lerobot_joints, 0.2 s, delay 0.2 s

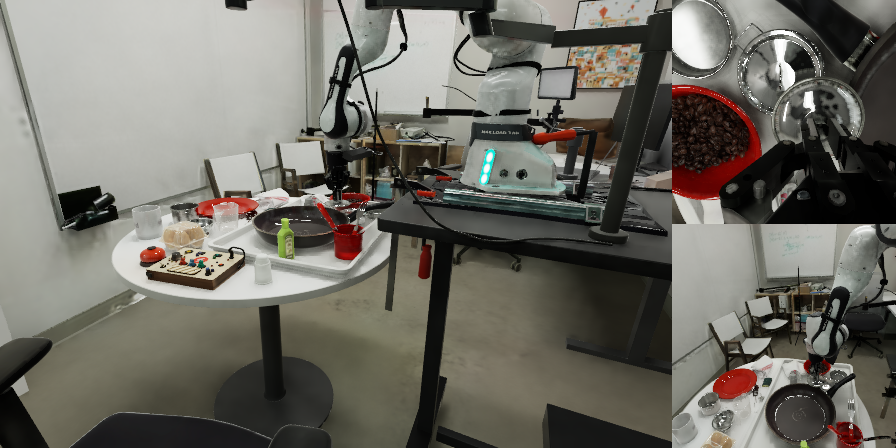R joints -20 48 -2 -120 2 167 -10, 499 -207 101, -1 -1 -100, 22 98 -2, 16. Camera -16 935 430, 39 -86 -33, -91 -42 0
{"j1.pos": -20.3, "j2.pos": 47.8, "j3.pos": -1.8, "j4.pos": -119.6, "j5.pos": 1.6, "j6.pos": 167.1, "j7.pos": -10.1, "grip.pos": 19}

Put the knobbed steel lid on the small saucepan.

{"j1.pos": -29.7, "j2.pos": 44.3, "j3.pos": -0.6, "j4.pos": -123.6, "j5.pos": 0.4, "j6.pos": 168.2, "j7.pos": -18.3, "grip.pos": 0}
